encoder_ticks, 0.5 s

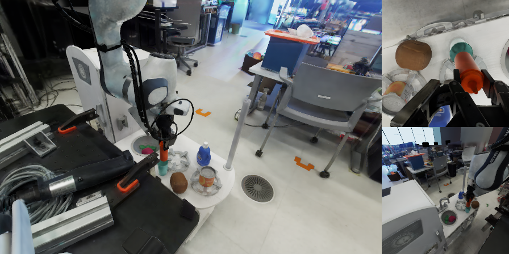R joints 5 59 0 -113 -1 173 18, 538 44 163, 1 0 -100, 21 98 1, 33. Camera 176 -353 668, 64 48 -61, 65 -75 9
2102,2715,2043,762,2032,4011,2253,33

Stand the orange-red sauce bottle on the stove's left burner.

2095,2770,2044,929,2032,3894,2246,0
